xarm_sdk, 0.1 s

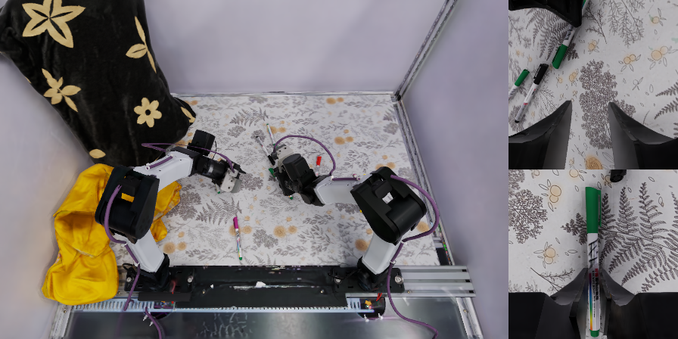R 322 -70 21, 60 37 -71, 52 -85 0, 9. L 309 70 88, -5 -82 -57, -77 39 -50, 34. Camera -170 11 972, 50 2 -87, 0 -100 -2
right.set_servo_cartesian([322.5, -70.3, 21.4, -179.8, -45.1, 31.3])
right.set_gripper_position(94)
left.set_servo_cartesian([308.8, 70.3, 87.7, -138.3, -40.8, -147.3])
left.set_gripper_position(345)

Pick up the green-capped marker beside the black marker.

right.set_servo_cartesian([322.3, -69.8, 37.2, -180.3, -45.1, 31.8])
right.set_gripper_position(0)
left.set_gripper_position(353)
